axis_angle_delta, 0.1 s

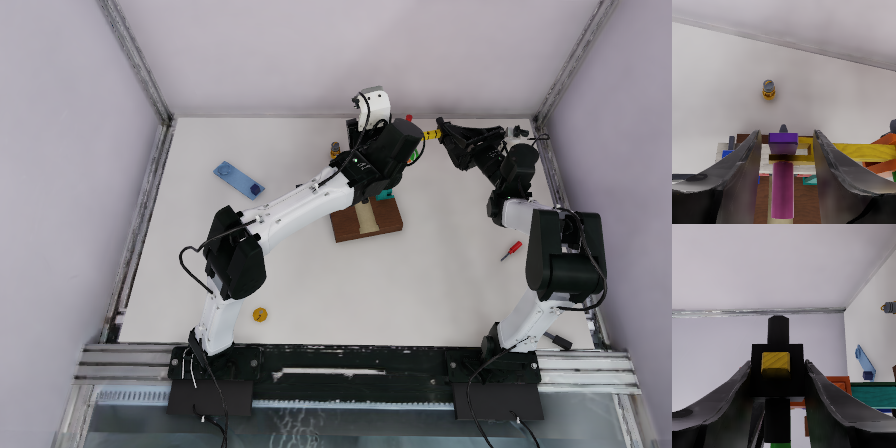R 474 -219 251, 88 48 2, 1 3 -100, 34. L 429 -18 293, 94 21 -26, 23 -97 7, 35. Camera -185 27 990, 49 1 -87, 1 -100 -1

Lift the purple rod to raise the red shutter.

right gripper: 5.0
left gripper: 3.4
